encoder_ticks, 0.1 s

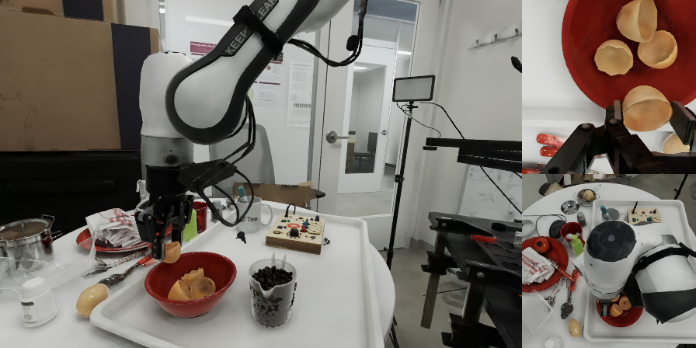R joints 3 53 10 -90 -15 144 17, 688 147 100, 5 1 -100, -9 100 1, 44. Camera 350 484 336, 39 -90 -19, -91 -41 2
2081,2647,2162,1026,1872,3689,2238,44

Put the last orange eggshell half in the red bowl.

2086,2652,2151,995,1869,3719,2262,4
